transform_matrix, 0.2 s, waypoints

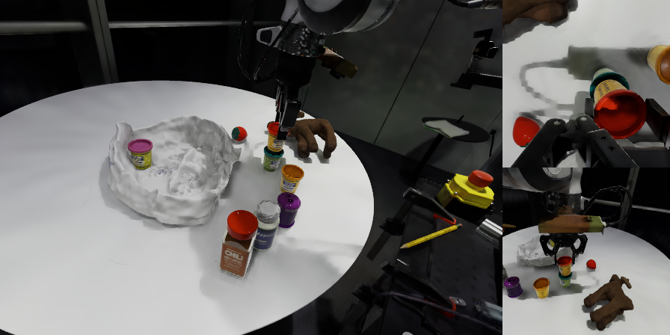R 520 16 113, -1 0 -100, -65 76 0, 50. Camera 278 477 366, 45 -68 -58, -77 -63 14
matrix: -0.758 -0.653 -0.007 0.520 -0.653 0.758 -0.005 0.016 0.009 0.001 -1.000 0.113; gripper: 0.050

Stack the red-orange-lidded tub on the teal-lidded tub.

matrix: -0.759 -0.652 -0.006 0.523 -0.652 0.759 -0.008 0.015 0.010 -0.002 -1.000 0.109; gripper: 0.010
